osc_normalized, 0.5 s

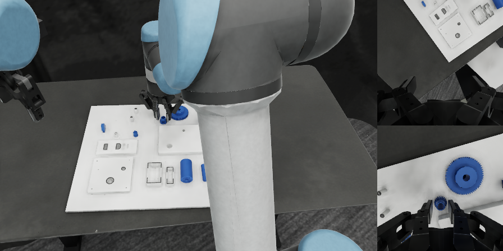R 551 -19 40, 0 1 -100, -36 -93 0, 26. L 331 250 321, 2 0 -100, -66 -75 -1, 85. Camera -130 2 726, 67 -10 -74, -15 -99 0

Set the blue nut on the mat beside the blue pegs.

[0.000, 0.000, 0.000, 0.000, 0.000, 0.000, 1.00, 0.000, 0.000, 0.000, 0.000, 0.000, 0.000, -1.00]
